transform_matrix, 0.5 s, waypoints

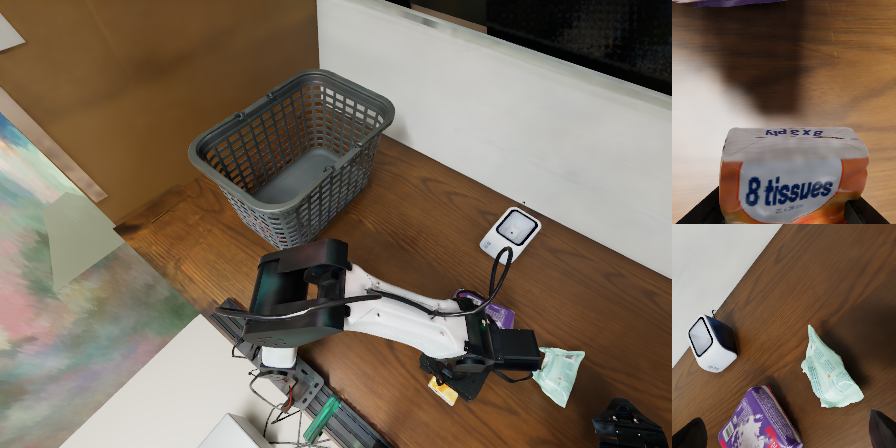R 245 -243 210, 86 1 -50, -35 -71 -61, 74. L 189 -33 84, 6 -19 -98, -2 -98 19, 48. Camera -30 69 755, 44 36 -83, 63 -78 0
right matrix: 0.363 -0.351 0.863 0.245 -0.705 -0.710 0.007 -0.243 0.610 -0.611 -0.505 0.210; gripper: 0.074
left matrix: 0.998 -0.016 0.062 0.189 -0.004 -0.982 -0.188 -0.033 0.064 0.188 -0.980 0.084; gripper: 0.048

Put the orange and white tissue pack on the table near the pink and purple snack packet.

right gripper: 0.075
left matrix: 0.999 0.020 0.030 0.175 0.025 -0.982 -0.190 -0.039 0.025 0.190 -0.981 0.040; gripper: 0.041
